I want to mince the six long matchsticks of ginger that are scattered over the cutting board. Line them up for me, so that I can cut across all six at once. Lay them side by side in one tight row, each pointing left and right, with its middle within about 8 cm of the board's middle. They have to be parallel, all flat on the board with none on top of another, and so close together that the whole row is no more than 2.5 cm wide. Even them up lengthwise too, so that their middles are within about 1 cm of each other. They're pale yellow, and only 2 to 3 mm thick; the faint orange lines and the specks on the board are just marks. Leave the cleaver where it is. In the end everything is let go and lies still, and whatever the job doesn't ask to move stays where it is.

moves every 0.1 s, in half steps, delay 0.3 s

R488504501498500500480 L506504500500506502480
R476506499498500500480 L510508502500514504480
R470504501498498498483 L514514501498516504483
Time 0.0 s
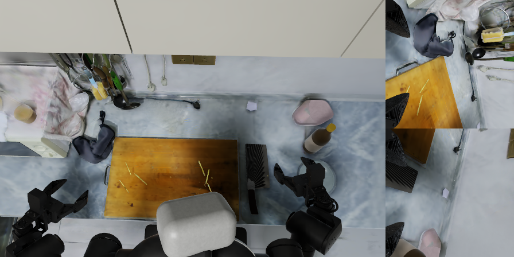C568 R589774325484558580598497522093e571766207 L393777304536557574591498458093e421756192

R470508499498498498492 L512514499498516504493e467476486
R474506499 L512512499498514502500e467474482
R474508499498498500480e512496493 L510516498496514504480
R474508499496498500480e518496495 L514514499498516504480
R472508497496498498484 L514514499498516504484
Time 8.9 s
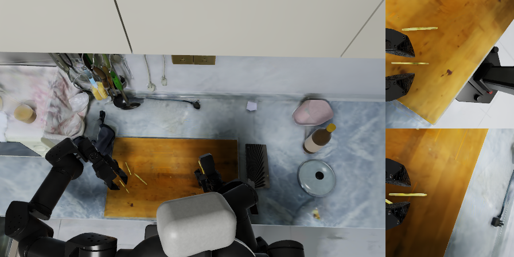C568 R508814326481582555594499534025e552771225 L424815305530588463423500437026e380733256

R498504506 L498504498
R498504504 L502504500
R498504502 L502504500
R498506500 L502506500
R500506500e522500507 L502508500
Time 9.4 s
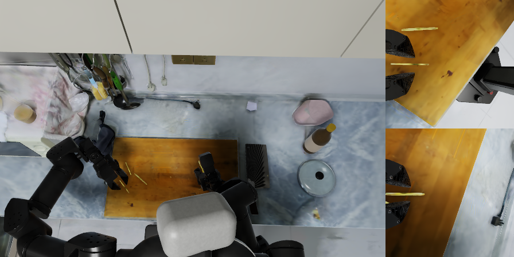C568 R508815327481582555594499533024e553771227 L425816306530588463423499437025e380731257

R500508498e526500509 L502508500
R508508502 L502508500e498492506
R502508500 L502508500e496490506
R500508500 L498506498
R500508498e522500509 L500506498
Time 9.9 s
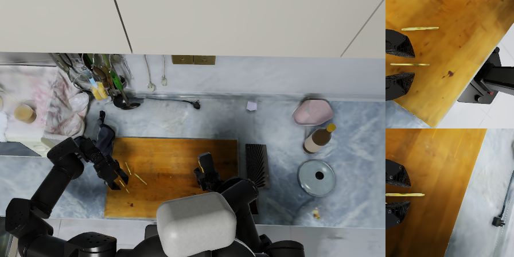C568 R508817327481581555594499533024e556771228 L425817306530588463423500437025e381732258

R498508496e529500511 L500506500
R504508500 L500508500
R502508500 L502508500
R500508498 L502508500
R498508498e525498511 L502508500
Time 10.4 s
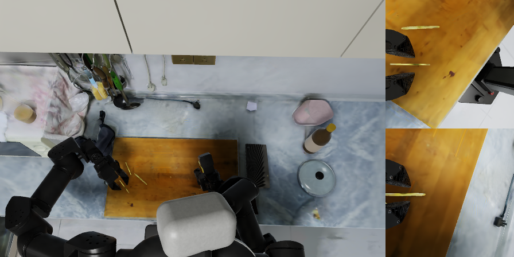C568 R508818327481581555594499533024e560771229 L425819306530588463423500437025e381731259

R498508498e531498515 L502508500
R504510498 L502510498
R500500500500500500500 L500500500
R500500500
hold
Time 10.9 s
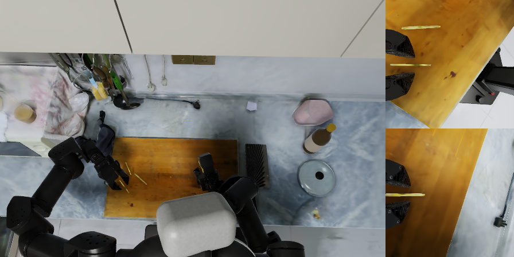C568 R508819328481581556594500533024e564770230 L425819306530588463422500437026e381732259

hold
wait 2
L500504500
L500506500
L500506500500500500475
L500506498500500500475
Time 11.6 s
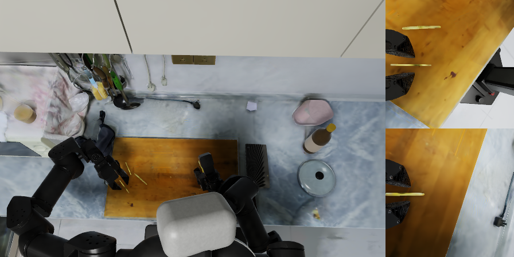C568 R508819328481581555595500533024e564770231 L425819306530588463423500437025e381732259

L502504498500500500483
L502502498
L502502498
L502502498
L502502498
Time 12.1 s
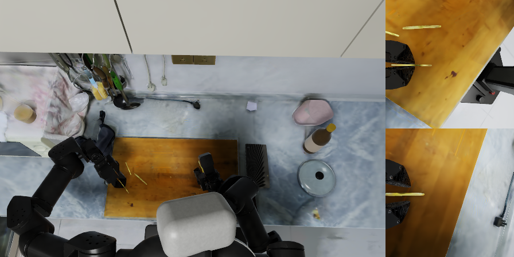C568 R508819328481581555595500533024e564770231 L425819306530588463422500437001e381731259

L502492498
L502482498
L522472505500484498500
L543466514502468498500
L559460515502464500500
L567454517500464500500
L573450519502464498500
L575450520502464498500
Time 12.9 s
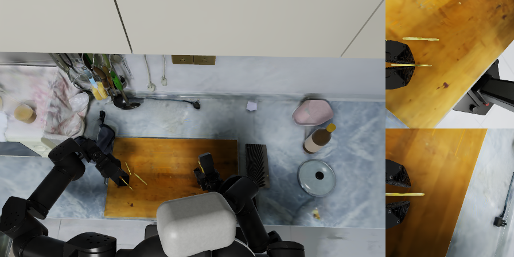C568 R508819328481581555595500533024e564770231 L432813309536588469436499423001e378728256

L575450520502464500500
L577448520502464500500
L575450518502464498500
L573452521502466496500
L561458519502466498500
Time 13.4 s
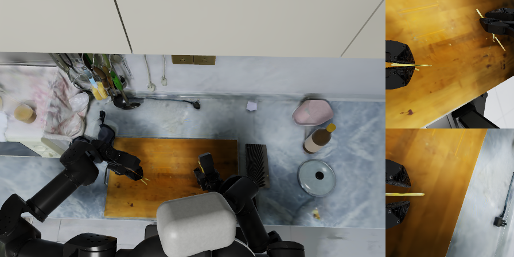C568 R508819328481581555595500533024e564770231 L450802314544588483467499406001e376725255

L553462518504464498500
L532476508502480498500e516528503
L516488501e510518500
L504498502
hold
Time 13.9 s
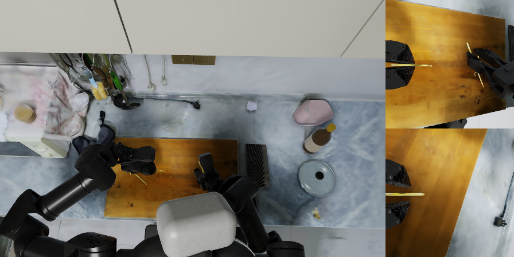C568 R508819328481581555595500533024e564770231 L463793318547588498496500400001e379729257

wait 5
L506508502
L512516503
L516522503
Re529496513 L514524503
Re535494516 L514524503
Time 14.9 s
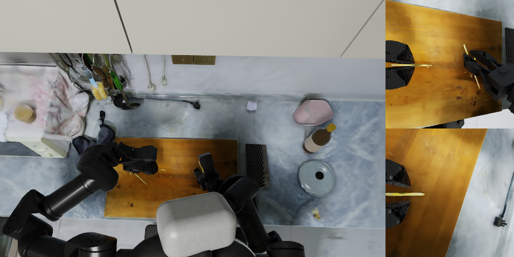C568 R508819328481581555595500533024e565770231 L465794319548588498496500400001e381732257

R504500502 L514524505
R504500504 L514522505
R506500502 L514524503
R506500502e535492516 L514524503
R504500502e539492520 L514524503
